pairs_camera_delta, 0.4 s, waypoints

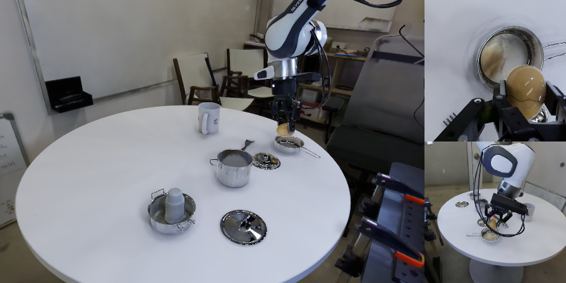R 242 -40 843, 12 97 21, 41 14 -90, 44. Camera 414, 5 -88 -46

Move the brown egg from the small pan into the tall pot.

position x=-101 y=-7 z=-130 rotation rx=+8.4 ry=+26.3 rz=+14.7 grip=-41
